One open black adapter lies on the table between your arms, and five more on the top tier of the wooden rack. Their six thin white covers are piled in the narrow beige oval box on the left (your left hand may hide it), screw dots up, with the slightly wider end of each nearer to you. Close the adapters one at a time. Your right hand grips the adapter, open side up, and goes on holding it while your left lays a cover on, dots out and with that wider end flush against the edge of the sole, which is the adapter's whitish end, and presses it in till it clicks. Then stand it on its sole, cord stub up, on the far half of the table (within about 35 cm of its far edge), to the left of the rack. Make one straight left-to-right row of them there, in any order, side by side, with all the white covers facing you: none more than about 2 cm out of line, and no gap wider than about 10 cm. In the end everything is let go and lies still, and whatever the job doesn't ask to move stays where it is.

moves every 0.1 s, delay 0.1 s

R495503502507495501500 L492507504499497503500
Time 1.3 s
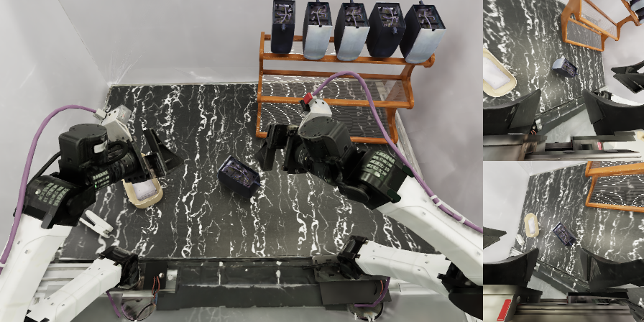C559 R523641341456552573588540525092 L459641336545553572583446487092

R490506504513490502500 L484514508499493506500
R484516504528479502500 L466530518497485513492
R478516504541470504500 L451544525496479519492
R476523501549464506500 L440551532496474523489
R475524498552461507500 L435552537497472525495
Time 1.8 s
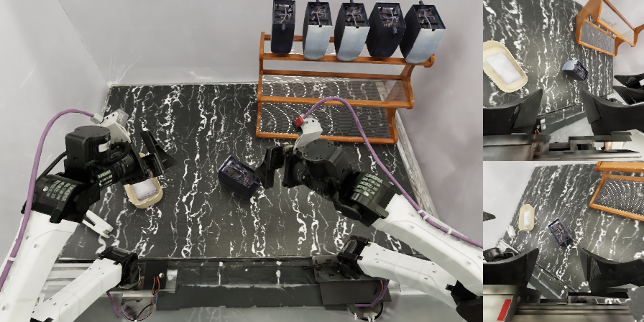C559 R522657340445543571583531545092 L451650340530561573589454502084

R478527499550465507500 L434549540498471525492
R482529499547469506500 L433545542500471526495
R488532499533476503500 L436544542501473524493
R494539499521482499500 L439543541501474523500
R495520499515487500500 L450544532500480519500
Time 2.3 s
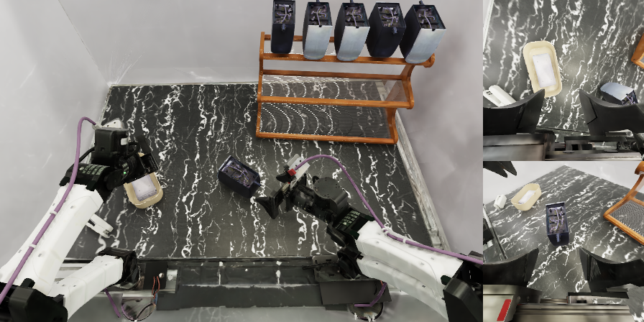C559 R521686339424525560563508577092 L430676352487574566591483537074

R492491501514491504500 L459545524499484516500
R487464505517493510500 L472538513499490511500
R488463507515495510500 L481529507501493508500
R492475504510497506500 L488513507503496506500
R494482503507498504500 L491503507505498505500
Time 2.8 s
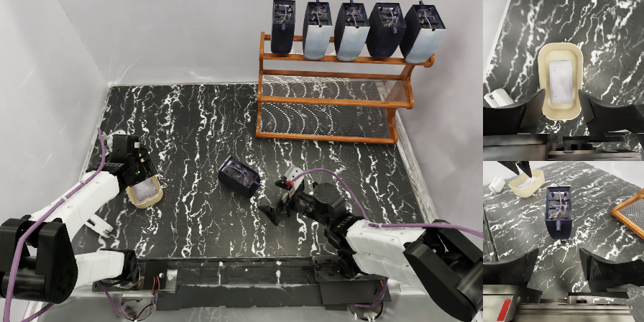C559 R521693338420524555557503582092 L419695356468576556586499551072

R495485503506498504500 L493497507504498504500
R496486503506499503500 L493496505503499504500
R496489503504499503500 L493497503502499504500
R498494501 L494497502502499504500
R499496502 L494498501501499504500
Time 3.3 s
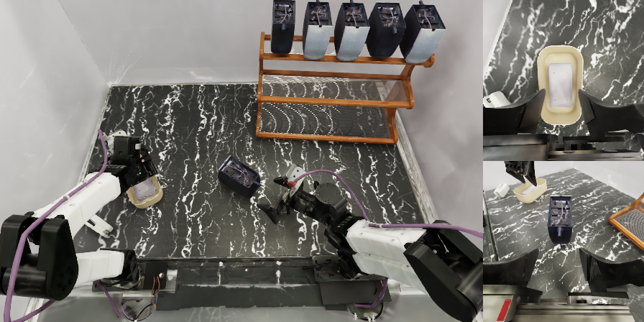C559 R520689339418518555556500583092 L419696357467574558586498551072

L494498500501499503500
L496499500
L498499500
hold
hold
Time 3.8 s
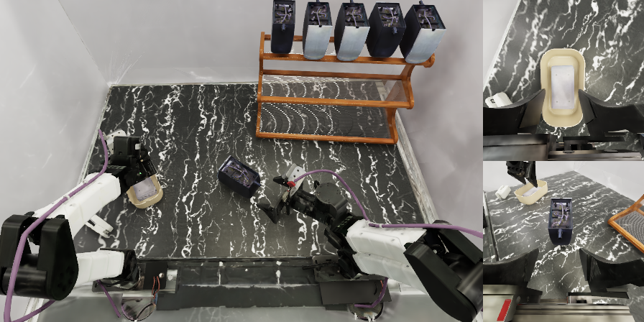C559 R520688339418517555555500583092 L417695358464572559586501552072

hold
R500502499
R501502499
R501502499
R501502500
R500503499
R501503499
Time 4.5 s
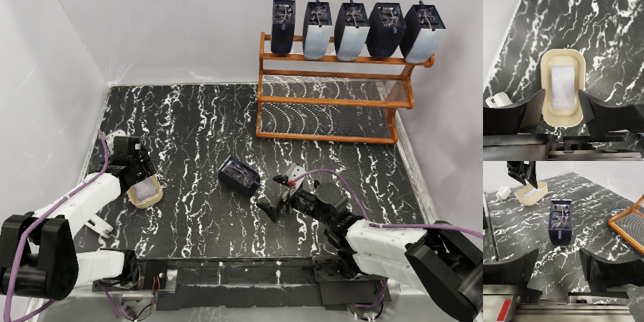C559 R519688339418517555555499583092 L417695358464572559586501552072

R501503499
R501503500
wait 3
R497498503502501501494
R494494507504501503494
R487493513506502505495
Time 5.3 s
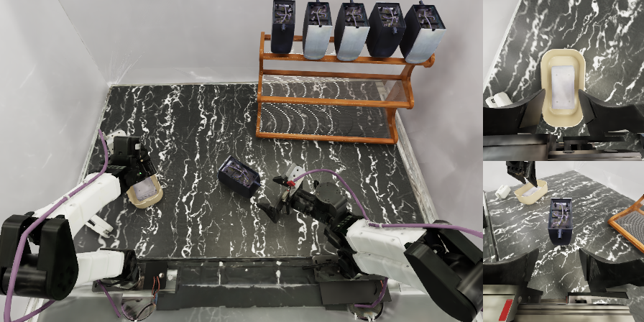C559 R520689339418518555555500583089 L417695358464572559586501552072

R480489517509502507500
R472494520508501506500
R469493521508501507500
R475488518508501507500
R478489515507501507500
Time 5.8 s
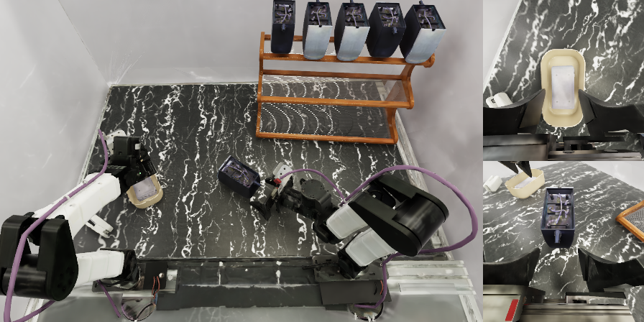C559 R513697344419523554556500583087 L417695358464572559586501552072

R482490511506500506500
R482497509503500504500
R484500506502500503500
R486498505502500503500
R488497504502500503500
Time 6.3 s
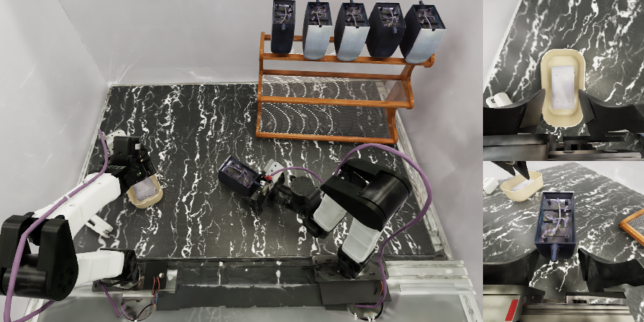C559 R508699348419521555556499583087 L417695358464572559586501552072

R489496504502500503500
R489496504502500503500
R489498503502500503500
R490498502
R492497501
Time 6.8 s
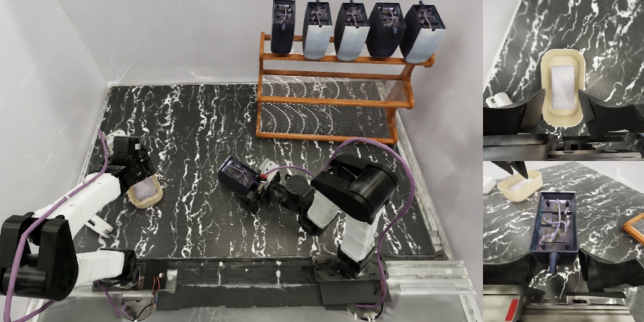C559 R505701350419521554556499583087 L417695358464572559586501552072

R493494501502500503500
R494492501502500503500
R495492500502500503500
R495493499
R496494499
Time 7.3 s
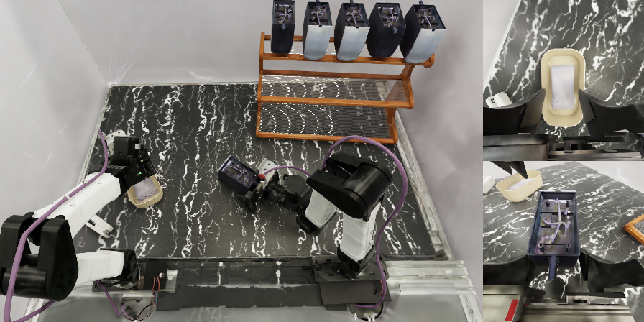C559 R504701350419520555556499583087 L417695358464572559586501552072

R496494499
R496494499
R498495500
R499497500
hold
hold
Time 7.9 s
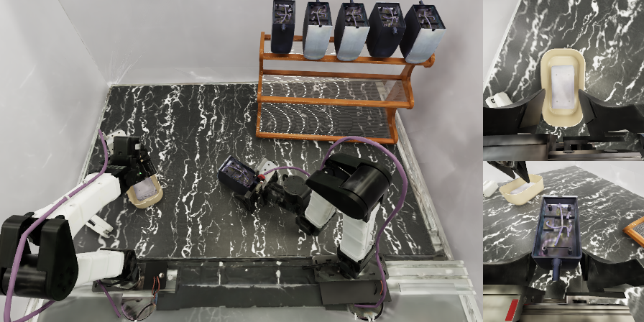C559 R503700350418518555556499583087 L417695358464572559586501552072

hold
hold
hold
R500501499499499500460 L500501501
R500501499499499499460 L500501502
R500501499499499499465 L501503503
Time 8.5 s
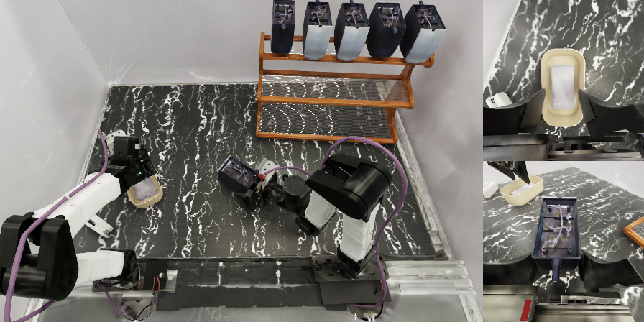C559 R503700350418517555556499583068 L417695358464572559586501552072

R500501500499500499481 L501504504501500500500
R500496500499500499481 L502506505
R499491501500500499481 L502508505
R486488504499494499490 L502511504
R474486507499489499490 L500513503
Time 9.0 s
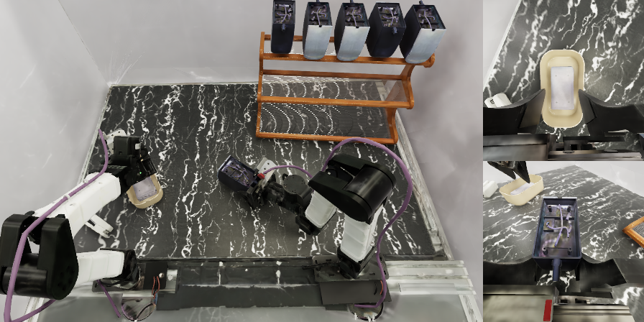C559 R503699350419519555556499583060 L417695358464572559586500552072

R460486510499483500490 L500513502
R456487510500480501490 L500515500
R459487508501480502490 L500515499
R469487506504483503490 L500514498
R476489507504487503490 L500514498
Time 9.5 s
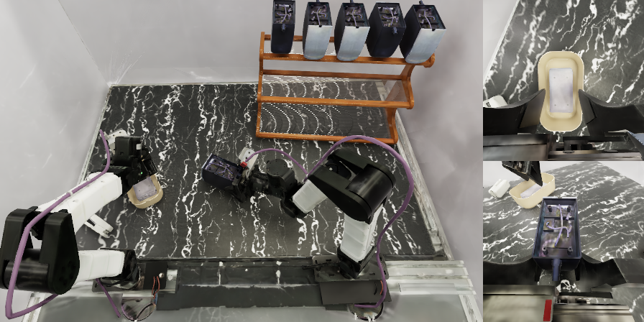C559 R490699353411524539541504591061 L417697360464571560586500552072

R480490509505490504490 L500514497
R481490511506492504490 L500514497
R484491510506493504490 L500514496
R491494508506495503490 L500514497
R495497506505496503490 L500514497
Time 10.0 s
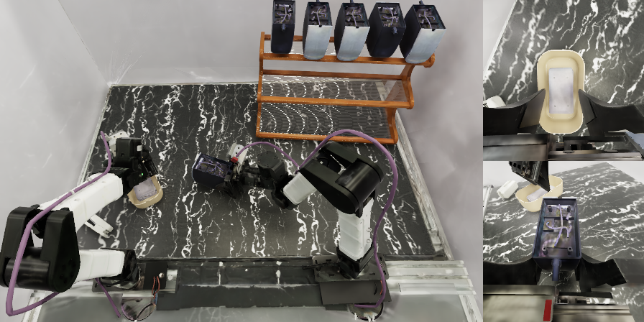C559 R484699355408523531533504594061 L417698359464571560586499552072

R497500505505497503490 L500515496
R498501505505498503490 L500514497
R499503505504499502490 L500513496
R500505504503499501490 L500513497
R501505504 L500512497
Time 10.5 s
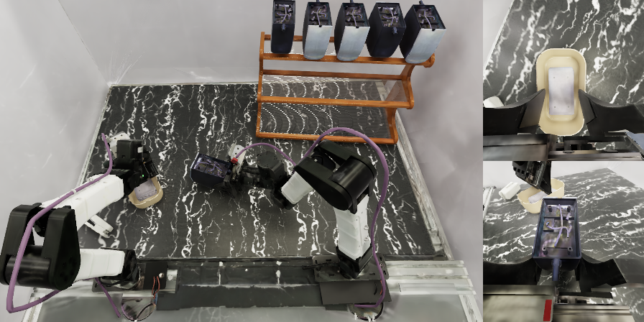C559 R482699356407520530531503595061 L417700359464571560586499552072

R502505504 L500512496
R502504504 L500511497
R502504504 L500510496
R502504504 L500510496
R502504504 L500510496
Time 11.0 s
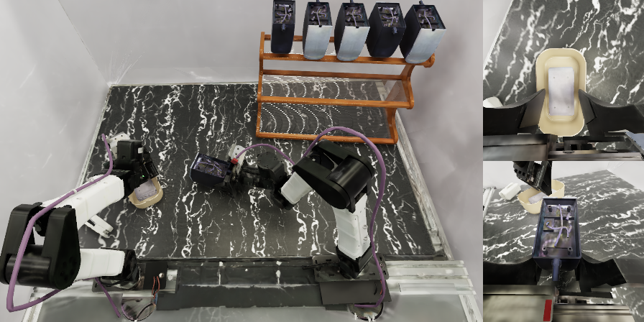C559 R482699356406519530530502595061 L417700359464571560586499552072

R502504503 L500509497
R502504503 L500505499
R502504502
R502504502
R502504501
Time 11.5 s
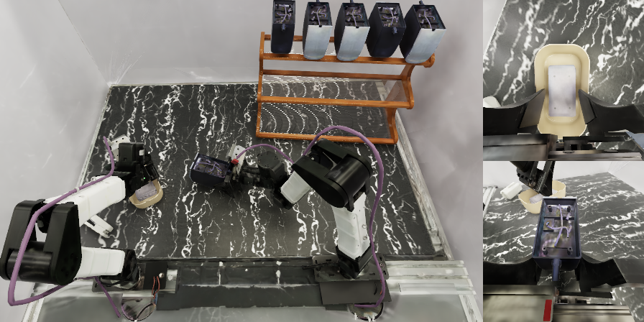C559 R482699356406518528528501596061 L417703358464572559585500552072

R502504501
R502504501
R502504501
R502503501
R502503501
R502503501
R502503501
R502503501
R502503501
R501503501
R501503501
R502503501
R502503501
R501503501
R501503501 L500500499499500500468
R501503501 L500500499499500500468
R502503501 L500500499499500500477
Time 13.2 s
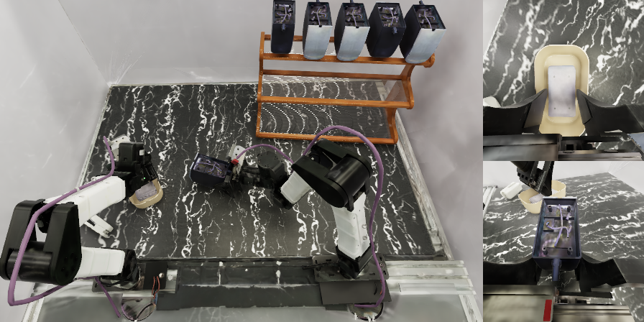C559 R482699356406518528528501596061 L417703358464572559585500552062

R501503501 L500499499499500500482
R501503501 L500493499499500500482
R501503501 L500486499499500500482
R501503501 L502473499498503500490
R501503501 L504460500499505500490
R501503501 L514454504500518501490
